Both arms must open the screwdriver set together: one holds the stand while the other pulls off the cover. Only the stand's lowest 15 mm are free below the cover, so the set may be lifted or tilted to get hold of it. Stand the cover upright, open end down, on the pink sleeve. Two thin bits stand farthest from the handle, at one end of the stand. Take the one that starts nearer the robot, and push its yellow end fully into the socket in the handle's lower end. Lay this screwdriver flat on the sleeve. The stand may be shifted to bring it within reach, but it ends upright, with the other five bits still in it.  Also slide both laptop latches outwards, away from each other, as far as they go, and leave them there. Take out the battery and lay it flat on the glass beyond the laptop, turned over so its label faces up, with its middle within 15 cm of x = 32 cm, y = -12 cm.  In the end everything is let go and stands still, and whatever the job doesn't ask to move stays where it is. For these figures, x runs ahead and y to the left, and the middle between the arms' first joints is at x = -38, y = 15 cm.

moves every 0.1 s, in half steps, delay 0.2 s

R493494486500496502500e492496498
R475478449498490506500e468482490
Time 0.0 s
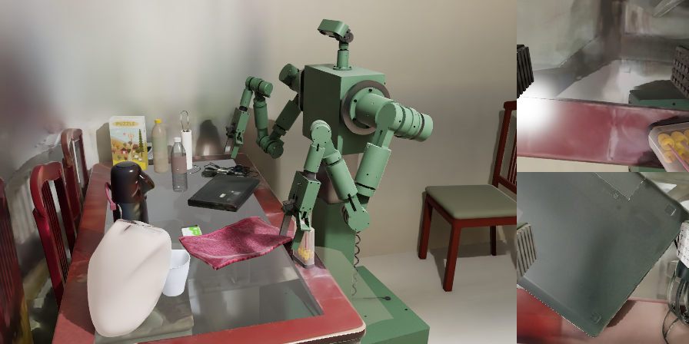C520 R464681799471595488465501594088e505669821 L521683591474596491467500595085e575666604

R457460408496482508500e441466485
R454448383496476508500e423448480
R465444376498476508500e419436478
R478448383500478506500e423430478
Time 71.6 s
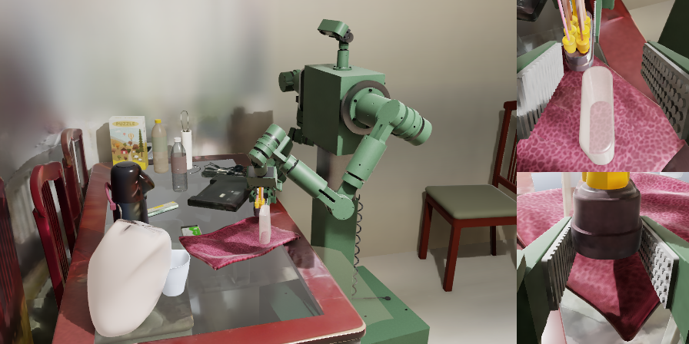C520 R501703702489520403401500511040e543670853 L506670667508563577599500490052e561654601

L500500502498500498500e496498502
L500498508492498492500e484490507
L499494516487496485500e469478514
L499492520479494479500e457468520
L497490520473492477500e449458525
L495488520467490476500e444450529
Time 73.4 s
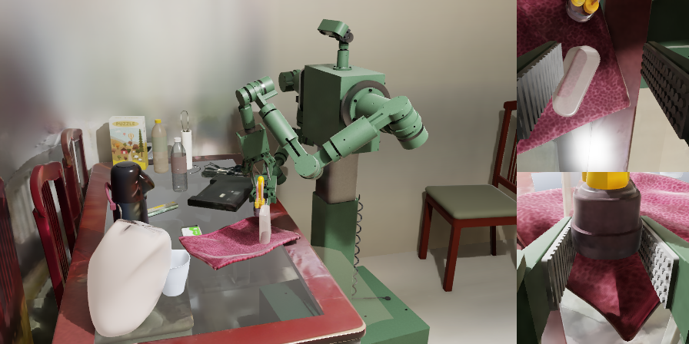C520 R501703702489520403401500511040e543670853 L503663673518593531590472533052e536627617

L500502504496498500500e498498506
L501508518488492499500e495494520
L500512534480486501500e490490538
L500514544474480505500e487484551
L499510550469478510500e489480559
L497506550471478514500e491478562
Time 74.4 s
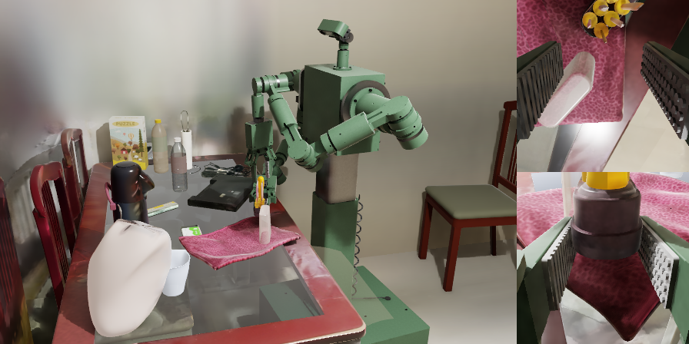C520 R501703702489520403401500511040e543670853 L502666688503600503580496560052e533622635

hold
hold
hold
hold
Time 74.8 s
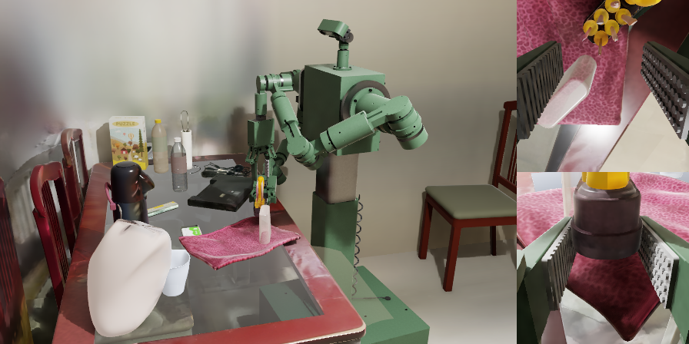C520 R501703702489520403401500511040e543670853 L502665690500600500578500563052e533620637

L505504490502500500467
L511508481502502500467
L515512479502500498475
L513510483502500498495
L507512490502500500506e510526503
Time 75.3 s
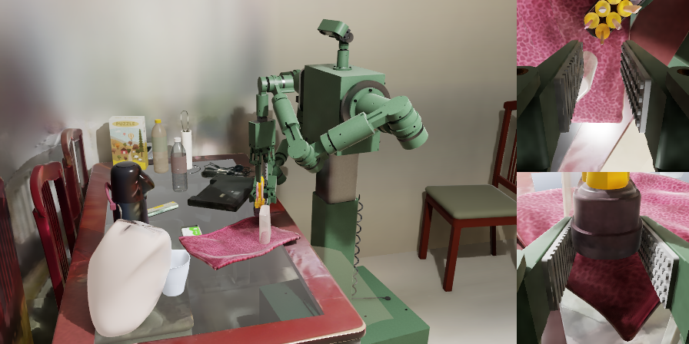C520 R501703702489520403401500511040e543670853 L503667687500600501578499562019e533623635

L502514496e510526509
L504520502
L502526500
L500528500
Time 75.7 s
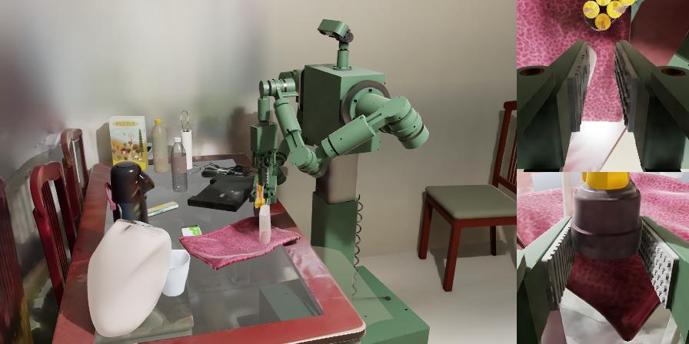C520 R501703702489520403401500511040e543670853 L504669685500600502578498562017e535628634

L500528500
L502520500e511524513
L498518504e511522521
L495520514
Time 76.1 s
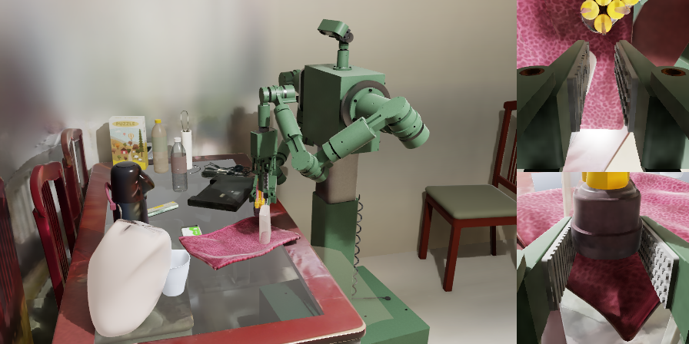C520 R501703702489520403401500511040e543670853 L504675685500600502578499562017e537631633

L493512512
L491504512
L494502508500500500483
L498500502500500500483e503504510
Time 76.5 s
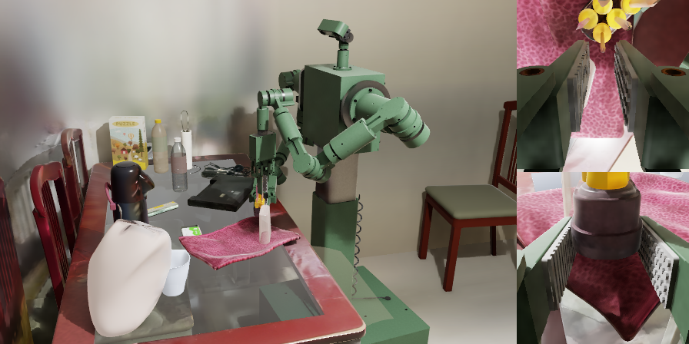C520 R501703702489520403401500511040e543670853 L503678687501600502578498562017e538633636

L500500500500502500490e503504510
hold
hold
hold
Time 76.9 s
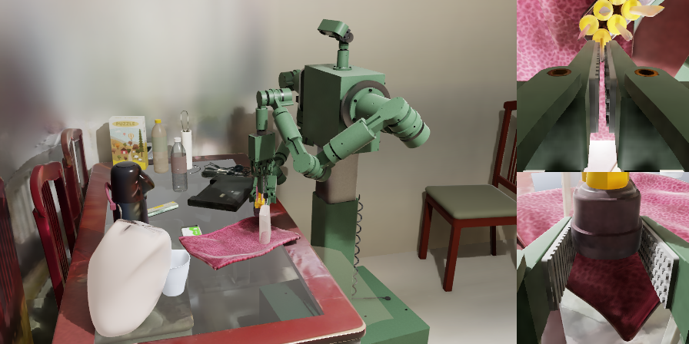C520 R501703702489520403401500511040e543670853 L502678688500600502578498562003e538633638

L500492500
L500484500
L500478500
L500472500
L498472500
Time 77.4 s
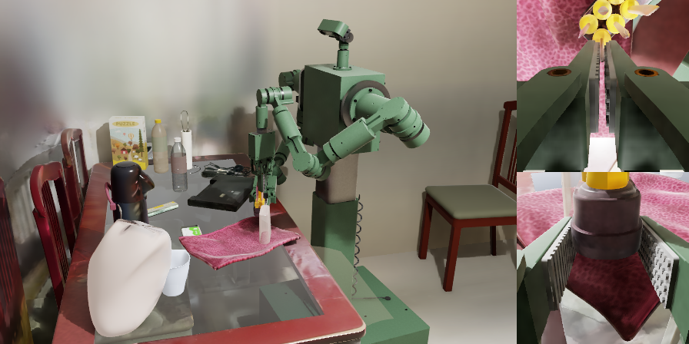C520 R501703702489520403401500511040e543670853 L503676688501600502579498562003e538632638

L498472500
L500472500
L500472500
L500472500
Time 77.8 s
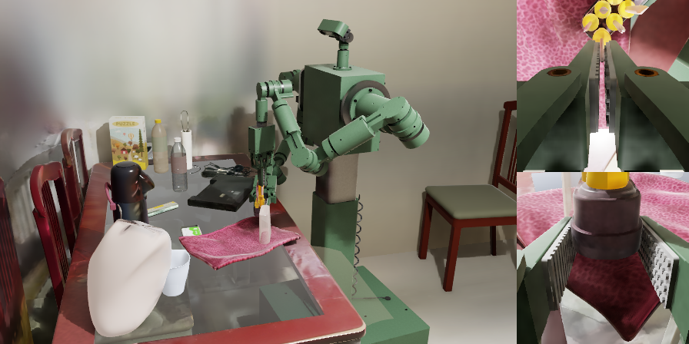C520 R501703702490520403401500511040e543670853 L502670688501600502579498562003e536629639

L506474500
L512476499
L514478499
L514478499
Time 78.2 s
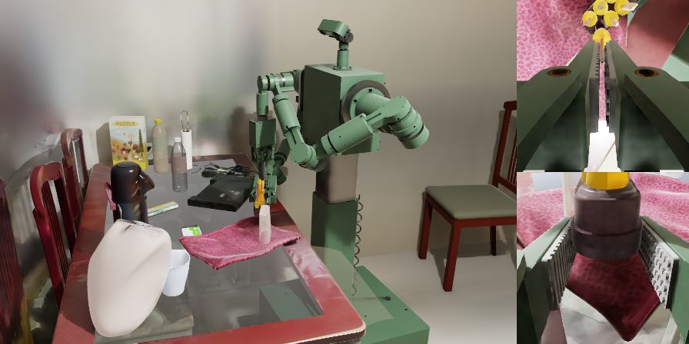C520 R501703702490520403401500511040e543670853 L504664687501600502578498562003e535626641

L514478499e492482492
L514476499e491478487
L512476497
L510480499
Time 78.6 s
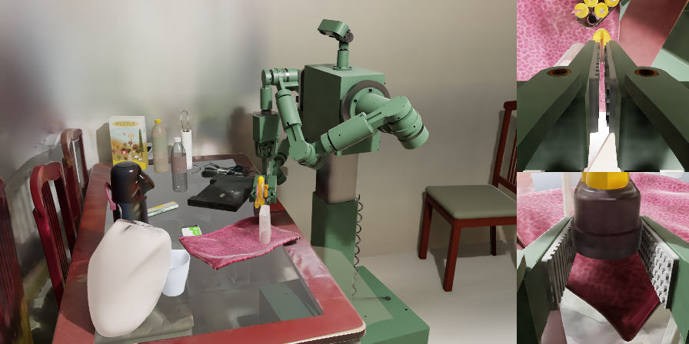C520 R501703702490520403401500511040e543670853 L507659687501600502579498562003e534624641

L504492500
Le496492492
Le497492490
hold
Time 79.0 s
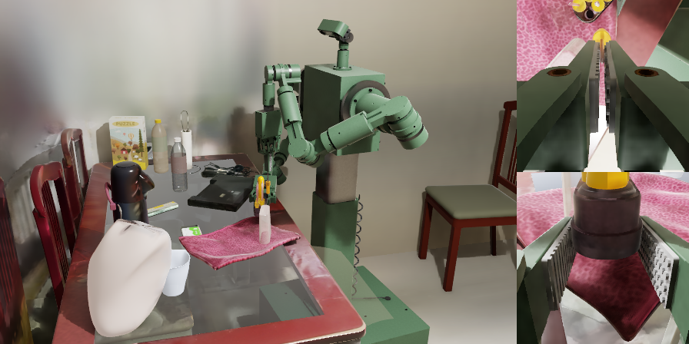C520 R501703702490520403401500511040e543670853 L509656687501600502579498562003e534622641

hold
hold
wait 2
R517508519502494500490e493490520
R559522559506480500490e481468561
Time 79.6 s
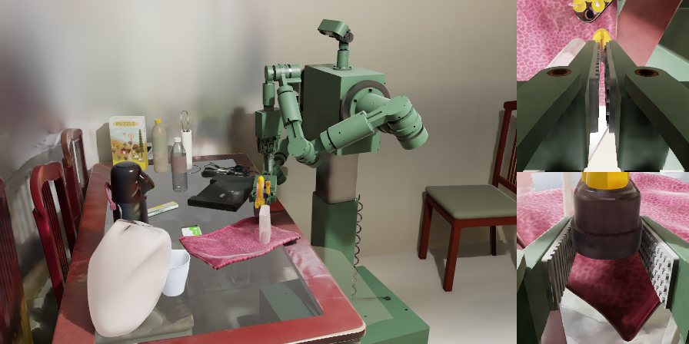C520 R501703702490520403401500511040e543669855 L509656687501600502579498562003e533621639

R589532591512472499490e473448587
R570528580510480499490e480454571
R528514538504492500490e492478530
R506504506
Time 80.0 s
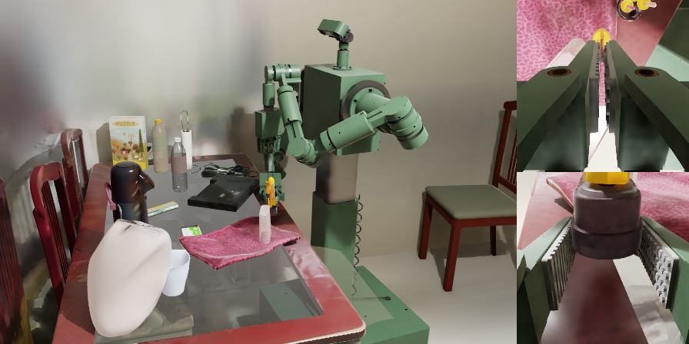C520 R513707715503525403400500496040e540664865 L509656687501600502579498562003e533621639

hold
hold
hold
hold
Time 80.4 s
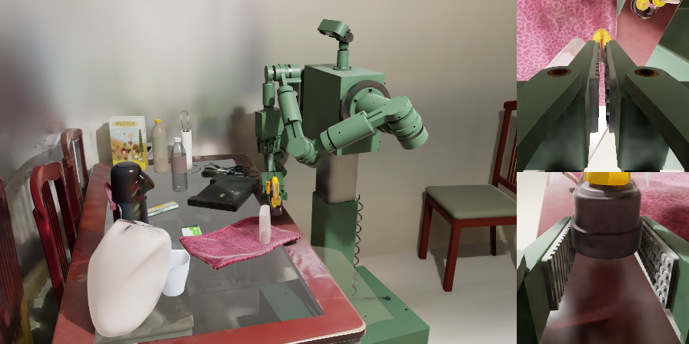C520 R516708717506526404400500494040e539661868 L509656687501600502579498562003e533621639

hold
R500512500
R500524500
R500520500
R500514500
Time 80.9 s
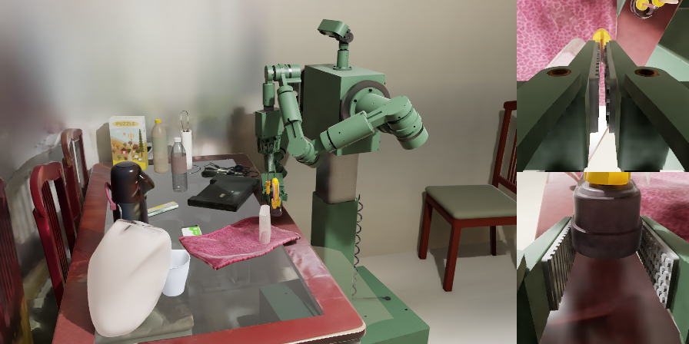C520 R516710717506526404400500494040e539662867 L509656687501600502579498562003e533621639

R500516500
R500514500
R500508500
R500504500
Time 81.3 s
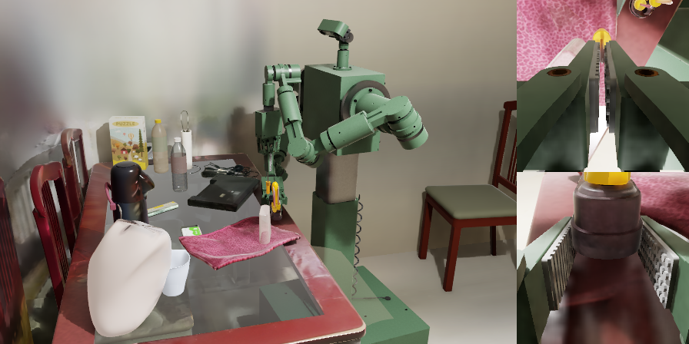C520 R516714717506526404400500494040e541663866 L509656687501600502579498562003e533621639

R500502500
R500502500500500500514
R500500500500500500509
R498500500500500500507
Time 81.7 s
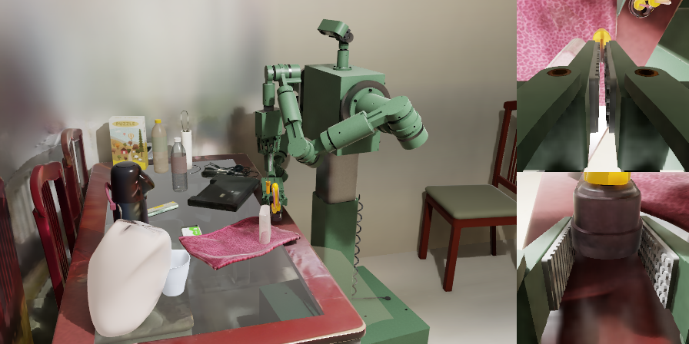C520 R516715717506526404400500494040e541663865 L509656687501600502579498562003e533621639

hold
hold
hold
R500498500500500500512
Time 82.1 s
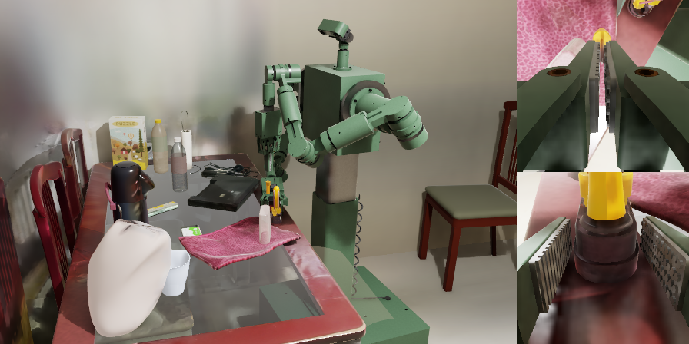C520 R516715717506526404400500494047e541663865 L509656687501600502579498562003e533621639

R500496500500500500512
R500488500500500500509
R500480500
R500476500506500500500
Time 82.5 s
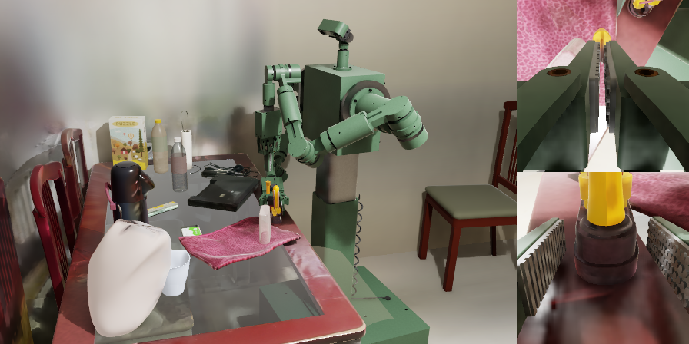C520 R516714717506526404400500494056e540663866 L509656687501600502579498562003e533621639

R500474502512500501500
R500472504514500503500
R502472504514498503500
R502478502510498503500
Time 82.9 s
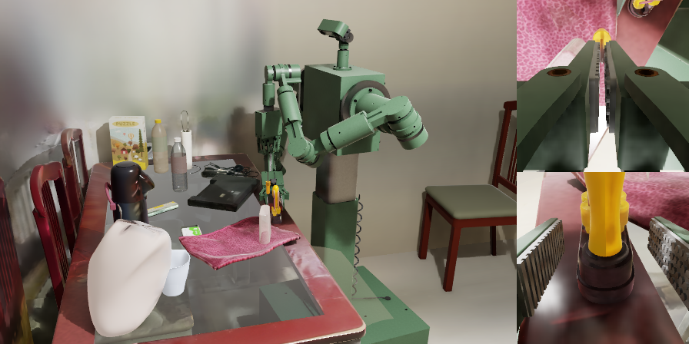C520 R516709718505532405400501495057e533659869 L509656687501600502579498562003e533621639

R498480504510500503500
R498474504512500501500
R498472504512498503500
R498472504514498503500
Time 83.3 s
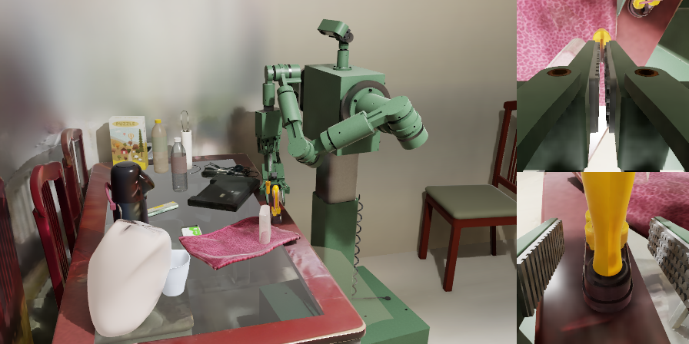C520 R516704718505540409400501495057e513650871 L509656687501600502579498562003e533621639

R498478502510498501500
R498478502510498503500
R498476502512500503500
R502470500512498501500
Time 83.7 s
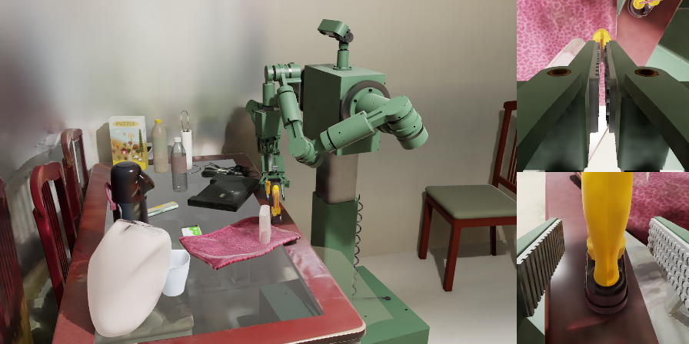C520 R516699719505548413400500494057e491638866 L509656687501600502579498562003e533621639

R500470502514500501500
R500476502510500501500
R502488500e500500498
Re510512507
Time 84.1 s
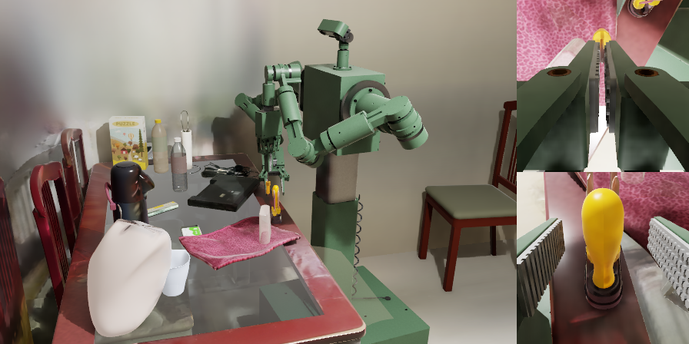C520 R515693720505557418400500495057e480629859 L509656687501600502579498562003e533621639

hold
hold
hold
hold
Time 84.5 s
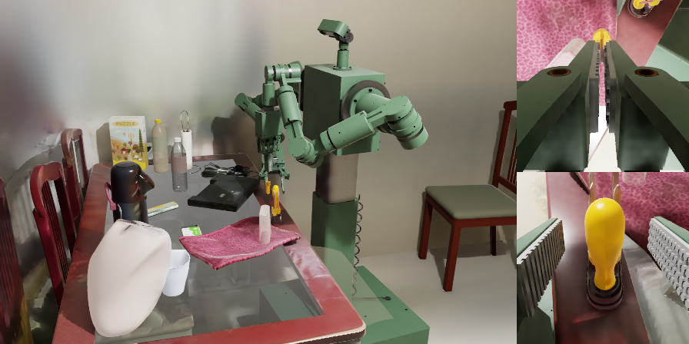C520 R516692720505558418400500494057e480629859 L509656687501600502579498562003e533621639

hold
R502498500500500500477
R502496500500500500477
R502498500500500500460
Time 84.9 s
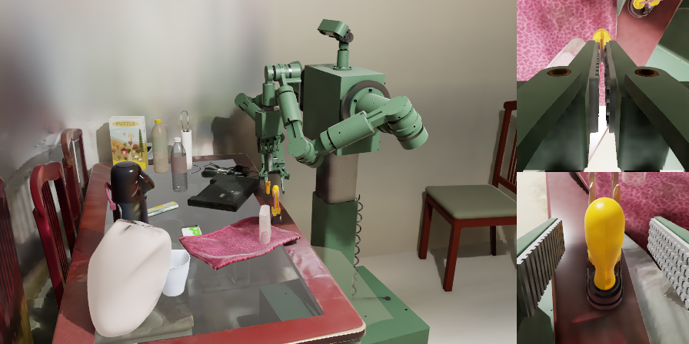C520 R516692720505558418400500494054e480629859 L509656687501600502579498562003e533621639

R500498500500500502468e508508506
R500498500500500500477e508508506
R502500500500500498477
R500500500500500500477
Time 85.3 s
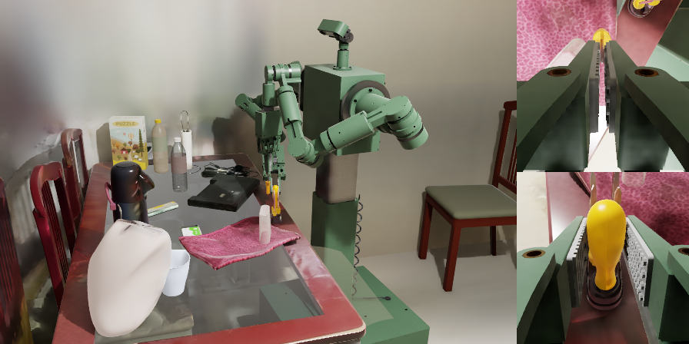C520 R516692720505558418400500494023e481630859 L509656687501600502579498562003e533621639

R500492500
R500486500
R500480500
R500474500e508504508
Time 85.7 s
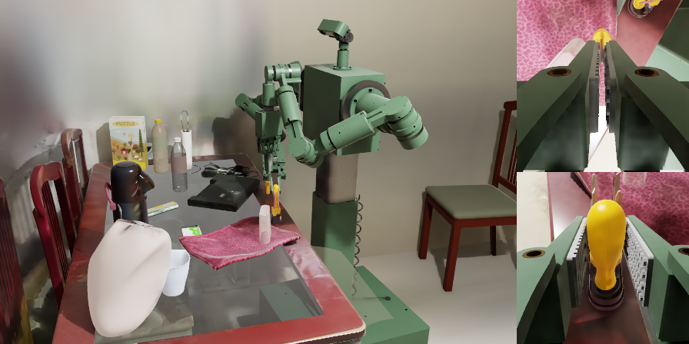C520 R516691720505558418400500494023e481630859 L509656687501600502579498562003e533621639

R500482500e513512511
R502484506
R499478514
R499476516
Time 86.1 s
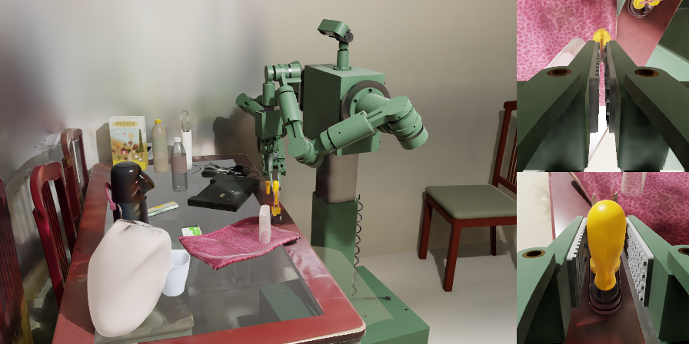C520 R516686720505558418400500494023e482630861 L509656687501600502579498562003e533621639

R499478514e519502525
R497478514e523506525
R501478514
R499478514
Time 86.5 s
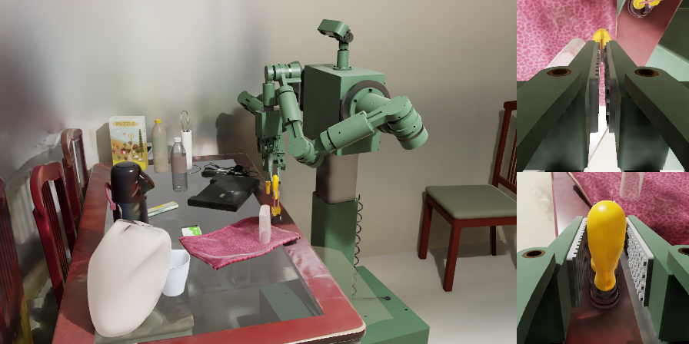C520 R515681723505558418400500494023e484628865 L509656687501600502579498562003e533621639

R500488508
R502498502
hold
hold
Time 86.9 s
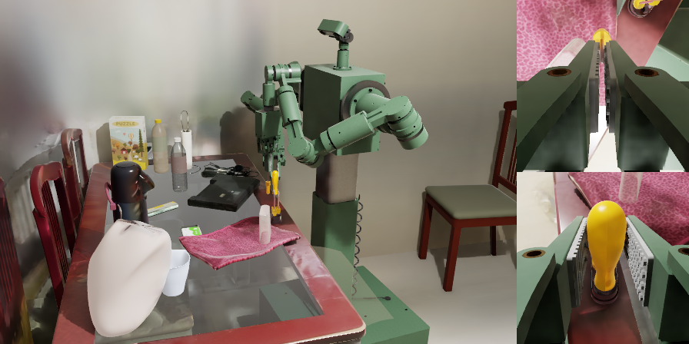C520 R515678725505558418400500495023e487629868 L509656687501600502579498562003e533621639

hold
Re502502502
R494500498500504496490e502504500
R488502495501510490490e500504498
R482502493501514484490e500506494
R477502489501518480490e500510494
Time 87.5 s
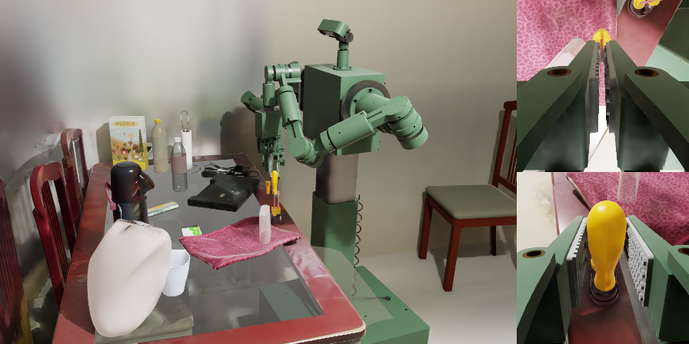C520 R514678725504558418400503497023e487629868 L509656687501600502579498562003e533621639

R471502486501522476490e499512490
R467502486500526472490e499512490
R463500484500530470490e501514490
R459500482500532466490e499518486
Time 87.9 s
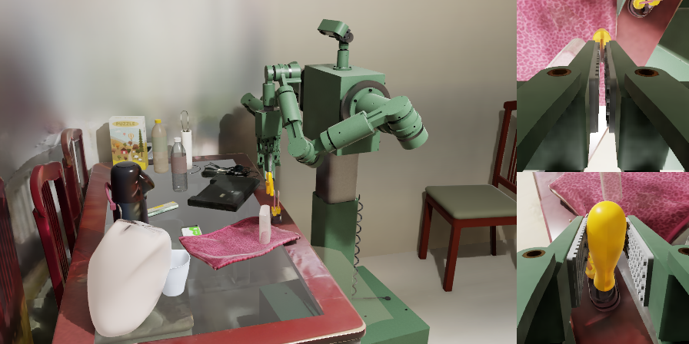C520 R509679722501558418403520513023e487631866 L509656687501600502579498562003e533621639

R457498480498536460490e501518486
R453496481498538458490e503520486
R451494481496540456490e505520486
R451492481495542452490e505520488
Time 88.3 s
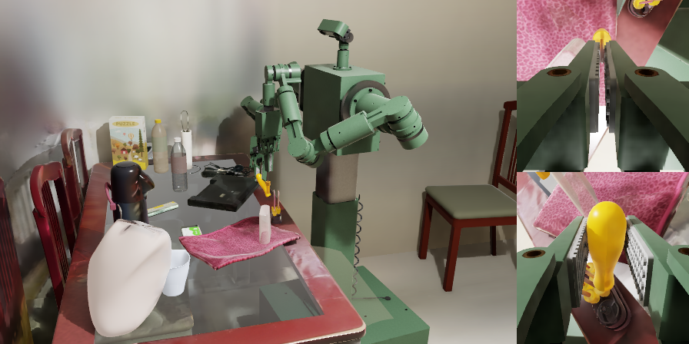C520 R499679719496558419419546537023e487635863 L509656687501600502579498562003e533621639

R451492481493542450490e505520486
R449490481491542447490e507522486
R451490485491542447490e507524484
R451490487491542445490e507524484
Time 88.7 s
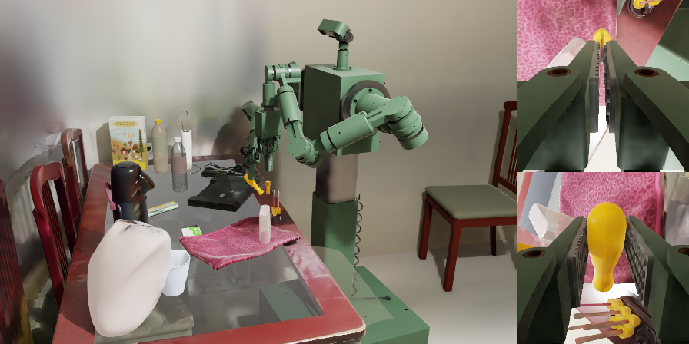C520 R488677714491557418458572555023e488639860 L509656687501600502579498562003e533621639

R455488488491542443490e507524482
R457488488491542445490e507524482
R460488490489540445490e511522485
R462490492487538445490e513522489
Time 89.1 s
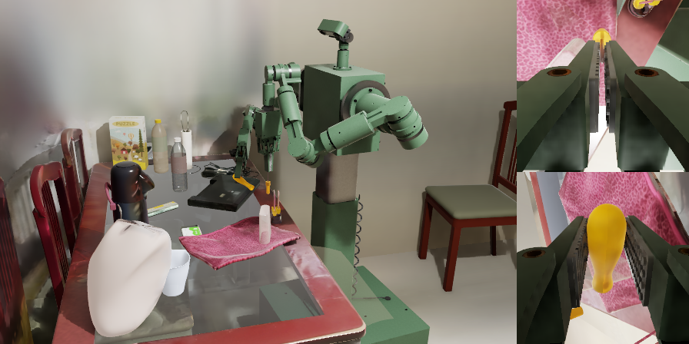C520 R477675712488556418511583555023e489644857 L509656687501600502579498562003e533621639

R466490494489534449490e511520489
R470492496491532451490e511520487
R474492497488530453490e511518489
R478492497490526459490e510516493
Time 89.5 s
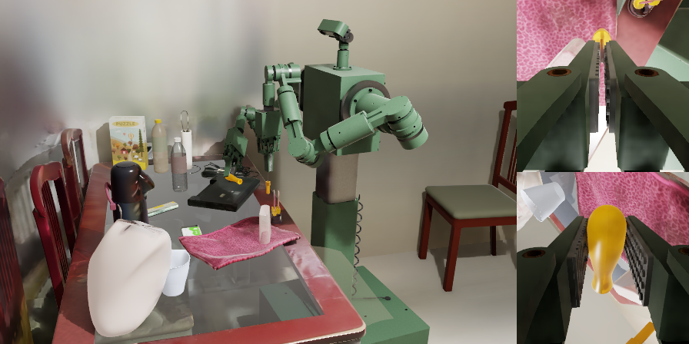C520 R469673710486554417557572538023e491649854 L509656687501600502579498562003e533621639

R480494499492522464490e509514490
R484496499492518470490e508512492
R488498499493514476490e506510494
R492498500497510482490e504506494
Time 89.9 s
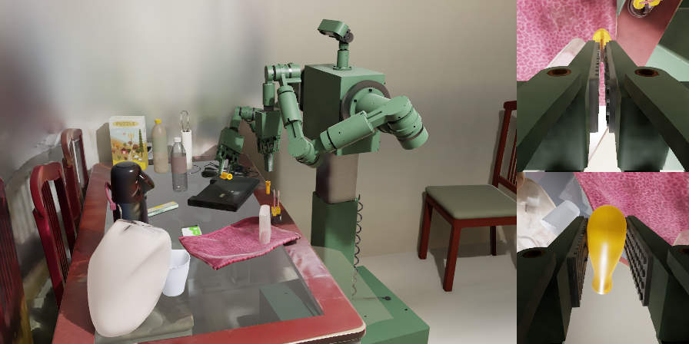C520 R464671710487552416583553520023e493652851 L509656687501600502579498562003e533621639

R496498500499506490490e502504496
Re502502500
hold
hold
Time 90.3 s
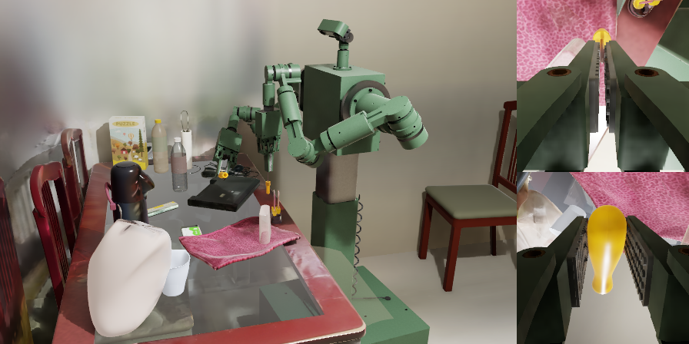C520 R462671709487552415589544513023e494653851 L509656687501600502579498562003e534621639

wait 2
L500506502506498496498e501508490
L496520506525492489498e508530460
L486532505547484483498e518558423
L470528496563474481498e536576396
L451510479569464486498e552580385
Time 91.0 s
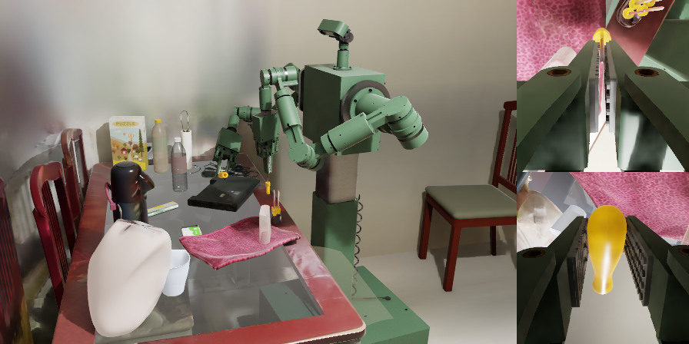C520 R462671710487552415589543513023e494653851 L508659688506598517575485564003e535626633

L432492452566458496498e566574385
L426478430556458503498e572562398
L440478427540466506498e560542423
L461484446522478505498e541524452
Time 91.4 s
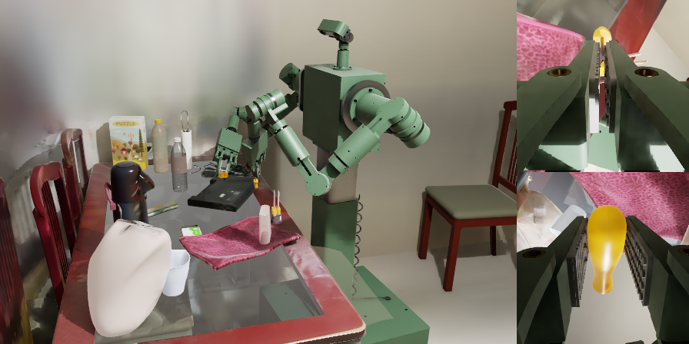C520 R462671710487552415589543513023e494653851 L495659682500577564556447564003e546641610

L487496477506492502498e515506483
hold
hold
hold
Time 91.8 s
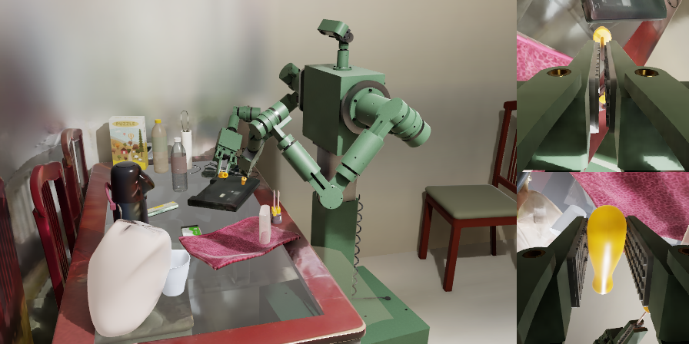C520 R462671710487552415589543513023e494653851 L489656674489567573549440563003e554647600

hold
L492500502518496497498e518516493
L464498492554480493498e563552479
L438498457572464494498e596570473
L445504439554466495498e579552480
L478510467520484495498e534520494
